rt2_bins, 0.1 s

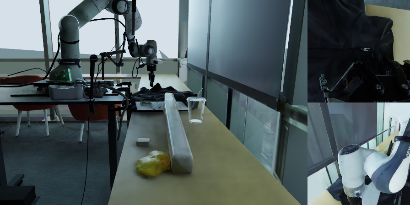R 492 404 68, 0 1 -100, -16 99 1, 45. Camera 512 -1566 365, 0 98 -22, 100 0 0

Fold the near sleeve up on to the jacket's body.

0 121 120 129 127 130 125 11
